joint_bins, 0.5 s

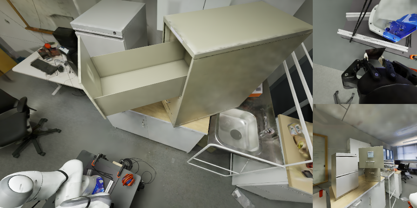R joints -57 -19 -55 -169 -38 131 0, -94 -182 90, -10 40 -91, 97 25 0, 50. Camera 158 -443 1224, 51 21 -83, 38 -92 0

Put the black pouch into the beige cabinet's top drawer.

123 116 132 128 124 117 129 30
